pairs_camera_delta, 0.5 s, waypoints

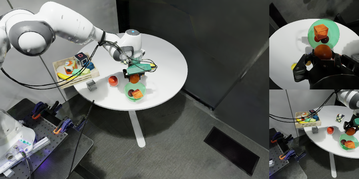R -2 -67 1024, 2 63 77, -97 20 -13, 69. Camera 853, 0 -66 -75

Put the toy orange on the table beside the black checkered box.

position x=-52 y=-102 z=+80 rotation rx=-1.6 ry=-0.3 rz=+1.5 grip=-40
